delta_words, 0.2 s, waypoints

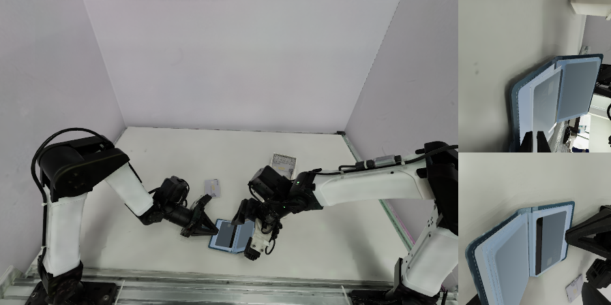R 62 593 361, -48 87 12, -85 -49 20, 73. L -37 648 381, 88 45 -17, 44 -89 -10, 4. Camera 664, 1 65 76, 100 -2 0

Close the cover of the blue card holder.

R right 3 down 3 near 1 tipright 1 close 1 L left 4 down 7 near 2 tipnear 1 tipleft 2 open 1
